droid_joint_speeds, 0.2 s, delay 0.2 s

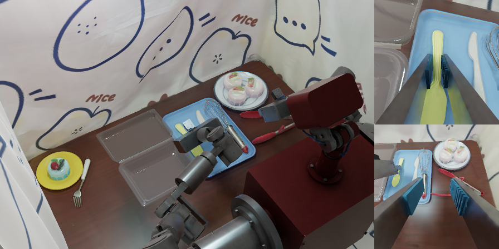R joints 149 -93 -109 -120 4 139 23, 385 -210 186, 64 -1 -76, -3 -100 -1, 41. L joints -123 -115 160 -59 13 75 -79, 531 -5 30, 63 -9 -77, 3 -99 14, 13. Camera -305 516 1274, 54 -34 -77, -53 -85 0

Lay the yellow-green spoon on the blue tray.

[0.00, 0.00, 0.00, 0.00, 0.00, 0.00, 0.00, 0.44, 0.00, 0.02, 0.00, -0.01, 0.00, 0.00, 0.00, 0.67]
